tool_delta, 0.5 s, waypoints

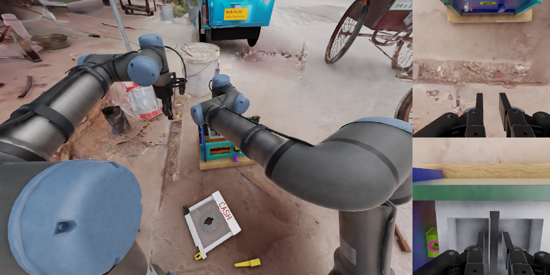R 53 599 570, 0 100 -1, 99 0 12, 22. L -183 444 535, 0 100 -1, 11 -1 -99, 20. Camera 750, -2 75 66, 100 3 0

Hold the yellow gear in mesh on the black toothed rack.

R481563418500500500501 L375521510501500473566
